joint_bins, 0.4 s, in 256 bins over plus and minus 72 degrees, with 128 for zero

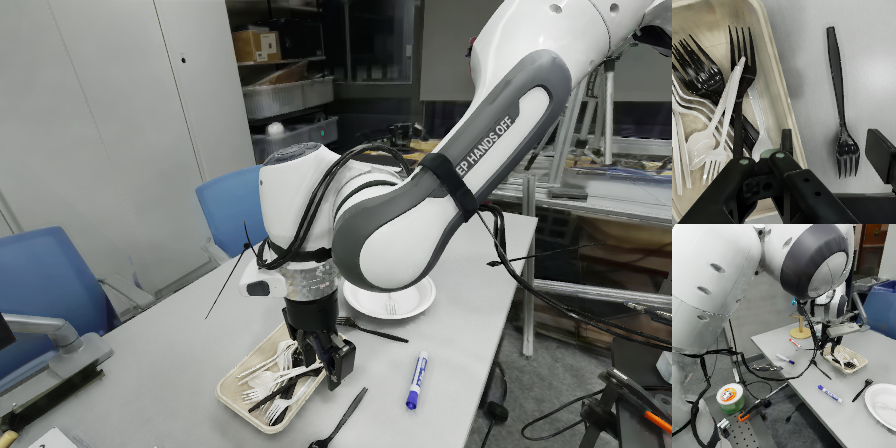R joints -29 41 44 -109 -38 133 -40, 603 135 104, -2 0 -100, -97 25 2, 57. Camera 365 404 535, 52 -73 -44, -83 -55 -7

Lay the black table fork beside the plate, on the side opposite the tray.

129 127 129 127 128 128 124 165
